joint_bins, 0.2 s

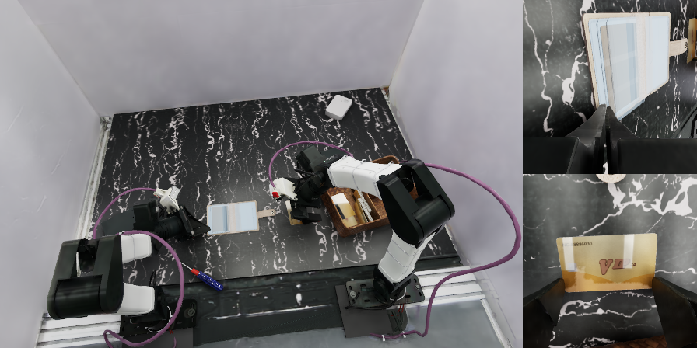R joints 27 99 56 -34 -26 -62, 268 -121 17, -2 47 -88, 100 4 0, 85. L joints 0 82 16 17 43 -24, 241 180 17, 49 -68 -54, -9 -66 75, 0. Camera -143 26 891, 54 -4 -84, -10 -99 -2

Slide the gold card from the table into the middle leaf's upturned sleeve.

130 124 134 119 128 131 227 128 129 129 127 129 128 0
